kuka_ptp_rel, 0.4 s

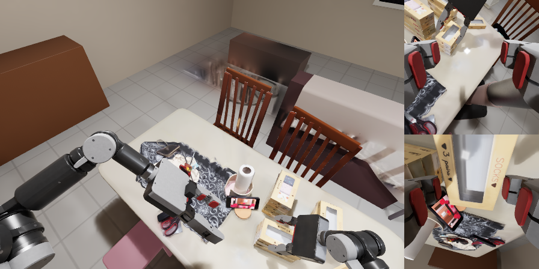R joints -111 94 -102 98 4 -59 -61, 322 -334 108, 29 25 -93, -89 42 -16, 106. L joints -118 -97 138 -82 -58 78 31, 288 -53 394, -25 -72 -65, -95 5 31, 106. Torso joints 412. Base. Camera 80 -1 1048, 66 0 -75, 0 -100 0

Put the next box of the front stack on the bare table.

R: PTP_REL {A1 4.14, A2 -2.52, A3 0.73, A4 -3.61, A5 5.36, A6 -2.38, A7 -0.23}
